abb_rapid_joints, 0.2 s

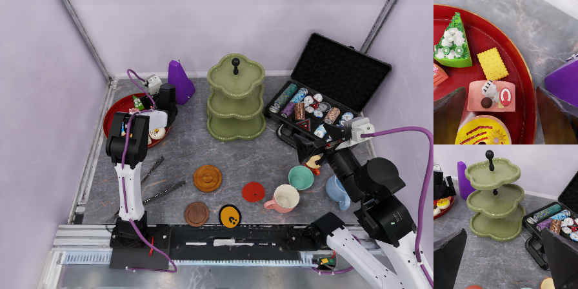R joints 30 26 52 -24 8 3, 200 -214 378, 93 37 4, 37 -93 -4, 87. L joints -11 126 78 18 -42 -23, 555 309 55, 74 54 -39, 60 -80 2, 78. Camera -163 5 954, 49 4 -87, 2 -100 -3
T_ROB_R: MoveAbsJ [29.7,25.5,51.9,-23.8,8.3,2.5], vmax, fine, tool0;
T_ROB_R: g_MoveTo 87.0;
T_ROB_L: MoveAbsJ [-10.5,126.4,77.5,18.0,-42.1,-23.1], vmax, fine, tool0;
T_ROB_L: g_MoveTo 78.5;

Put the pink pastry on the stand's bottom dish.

T_ROB_L: MoveAbsJ [-9.7,126.4,75.7,19.0,-40.5,-22.1], vmax, fine, tool0;
T_ROB_L: g_MoveTo 79.1;
